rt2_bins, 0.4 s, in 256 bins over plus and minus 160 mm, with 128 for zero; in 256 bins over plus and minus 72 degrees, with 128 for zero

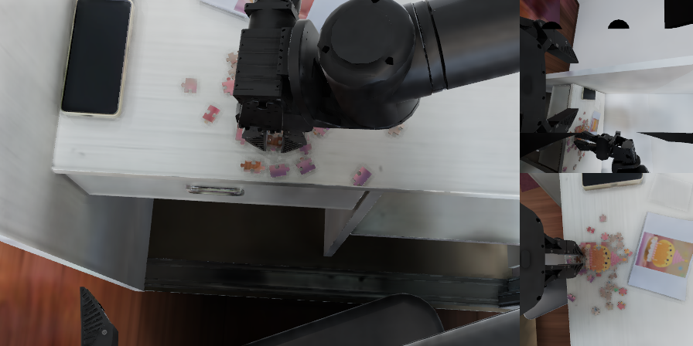R 373 -57 27, 0 0 -100, -41 -91 0, 19. L 267 234 157, 95 -15 -26, -16 -99 -2, 108. Camera 149 33 797, 24 -7 -97, -30 -95 0

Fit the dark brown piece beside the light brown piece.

0 133 126 123 128 128 128 218 128 128 128 128 128 128 0
